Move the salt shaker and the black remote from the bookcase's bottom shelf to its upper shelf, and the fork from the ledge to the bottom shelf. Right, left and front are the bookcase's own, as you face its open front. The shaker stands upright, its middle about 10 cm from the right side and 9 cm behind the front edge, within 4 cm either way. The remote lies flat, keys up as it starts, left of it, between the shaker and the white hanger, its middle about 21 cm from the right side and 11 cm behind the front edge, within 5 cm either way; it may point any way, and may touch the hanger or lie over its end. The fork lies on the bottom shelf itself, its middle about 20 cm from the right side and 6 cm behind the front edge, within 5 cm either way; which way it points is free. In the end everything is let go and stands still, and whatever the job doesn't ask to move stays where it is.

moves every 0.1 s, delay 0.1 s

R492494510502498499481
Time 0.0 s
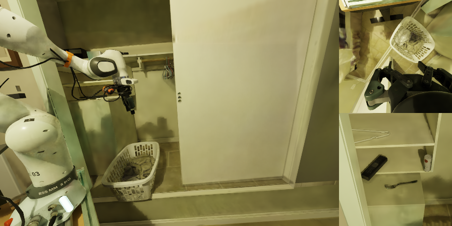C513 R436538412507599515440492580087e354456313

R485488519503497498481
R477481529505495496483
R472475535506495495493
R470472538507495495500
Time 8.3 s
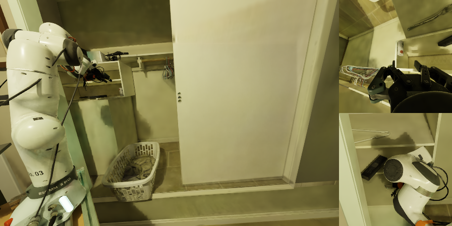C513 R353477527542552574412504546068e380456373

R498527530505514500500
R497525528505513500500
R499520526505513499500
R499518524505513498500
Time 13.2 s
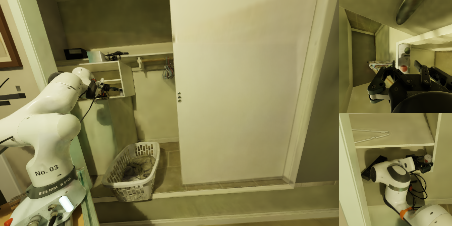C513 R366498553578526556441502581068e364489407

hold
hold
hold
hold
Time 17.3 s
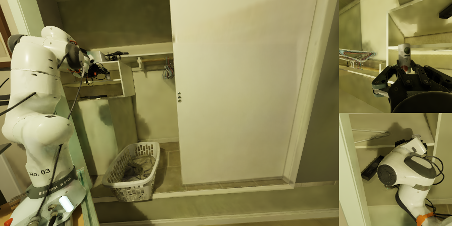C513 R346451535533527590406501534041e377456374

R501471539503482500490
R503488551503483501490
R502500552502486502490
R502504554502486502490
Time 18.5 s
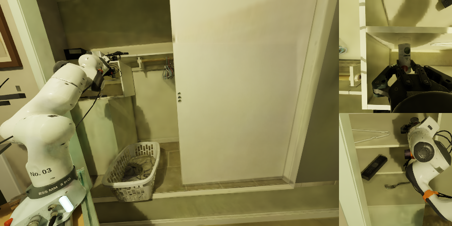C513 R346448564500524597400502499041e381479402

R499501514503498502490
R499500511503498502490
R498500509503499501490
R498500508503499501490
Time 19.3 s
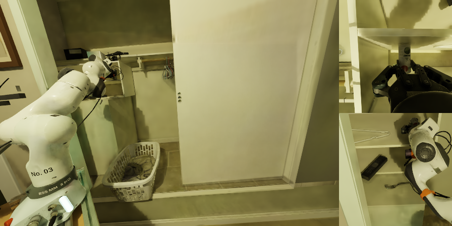C513 R346451569497523597400500497041e378486407

R498499504
R498499503
R498499503
R498499503
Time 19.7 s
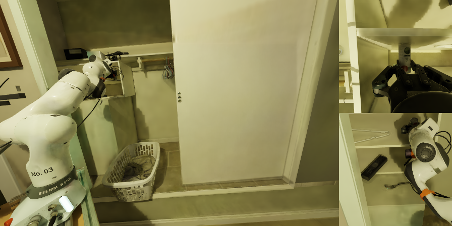C513 R346451570497523597400500497041e377487407

R498499502
R499499502
hold
hold
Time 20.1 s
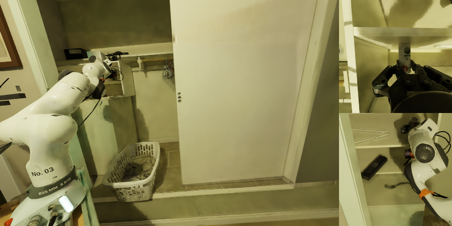C513 R345451570497521598400500497041e376488408

hold
hold
hold
hold
R500499499500500500540
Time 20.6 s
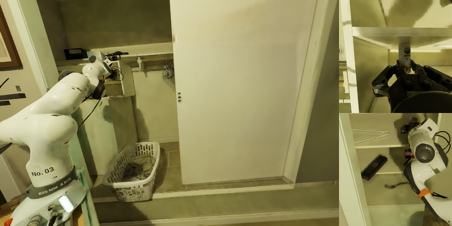C513 R345451570497521598400500497041e376489408

R501499499500500500540
R501499499500500500540
R501500499499500500539
R500501499499500500529
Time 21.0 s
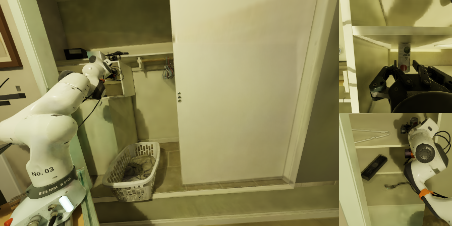C513 R345451570497521598400500497067e376489408

R500501499499500500520
R500501499499500500511
hold
hold
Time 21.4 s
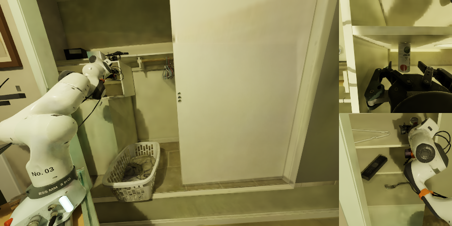C513 R345451570497521598400500497087e376489408

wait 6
R500501495
R500501490
R500500478498500500500
R499498466497499500500
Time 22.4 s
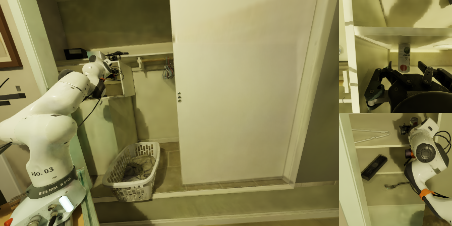C513 R345451569497522597400501496087e378486407

R499497455497499500500
R499499447496498500500
R500503449496499501500
R499508447495499500500
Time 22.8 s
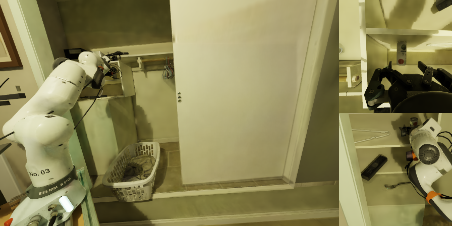C513 R345448559494525597400501494087e385474397

R496510446495498500500
R495510445495498500500
R485516455495496499500
R476522466495495497500
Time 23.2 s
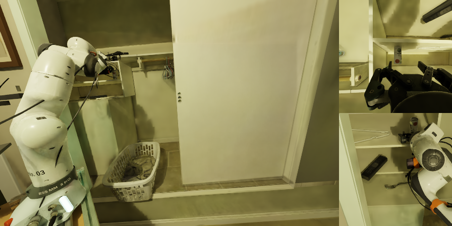C513 R343450546491531595400500491087e388462383

R470525476496493496500
R465525487497492497500
R464523495498491497500
R464520500499491498500
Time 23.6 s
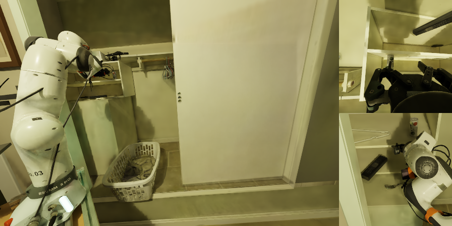C513 R334460539488539591401504485087e386458377

R460519503499490498500
R458519506499490499500
R458519508499490499500
R458520510498490498500
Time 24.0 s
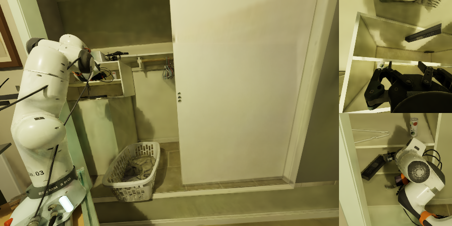C513 R323469537481543588403507476087e385459379

R459519512498491498500
R460517513498491498500
R460516515499491498500
R460516516499491498500
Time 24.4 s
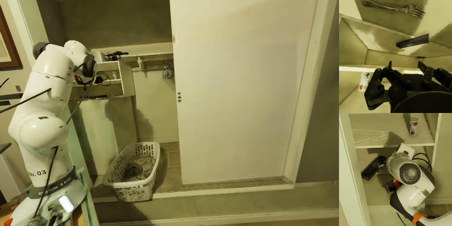C513 R310479537474549583406508466087e384463385

R460517517499492498500
R460518518499492498500
R460518518499492498500
R463516519499493498500
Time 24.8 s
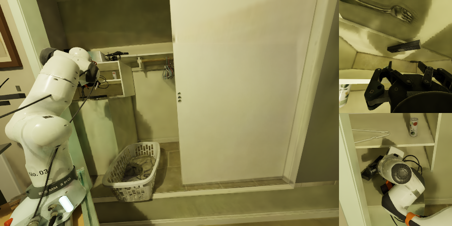C513 R297489537468555577411510456087e382468392

R472509518500495499500
R476507518501496499500
R480505518501497499500
R482504517502497499500
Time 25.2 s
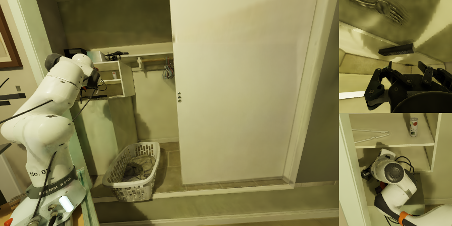C513 R290494538465558574413510451087e379473396

R484503517502498500500
R486501516502498500500
R489500516
R490499515502499500500
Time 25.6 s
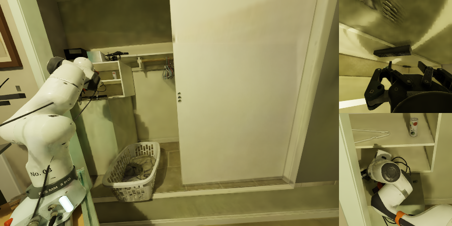C513 R285498538463559571416510447087e377476399

R490499515
R490499514502500500500
R491499514502500500500
R493497514
